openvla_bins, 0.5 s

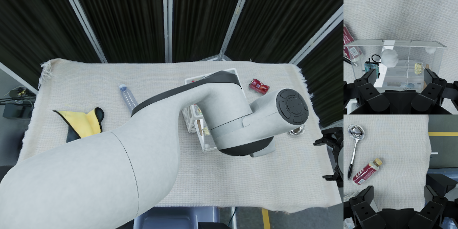R 429 130 525, 2 38 92, -2 92 -38, 85. L 201 57 648, -5 22 97, -96 26 -11, 82. Camera 852, 1 -37 -93

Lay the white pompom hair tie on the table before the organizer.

128 128 128 128 128 128 255 129 125 129 127 128 128 245
